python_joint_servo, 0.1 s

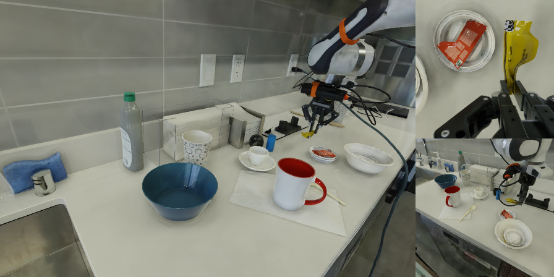R joints -16 28 -18 -103 12 130 41, 550 -350 79, 0 0 -100, 98 18 0, 15. Camera 220 506 393, 67 -61 -43, -64 -76 8
arm.servo_j([-0.286, 0.497, -0.313, -1.798, 0.203, 2.275, 0.713])
arm.gripper.move(0.015)

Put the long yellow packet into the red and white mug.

arm.servo_j([-0.213, 0.411, -0.342, -1.904, 0.128, 2.321, 0.820])
arm.gripper.move(0.000)
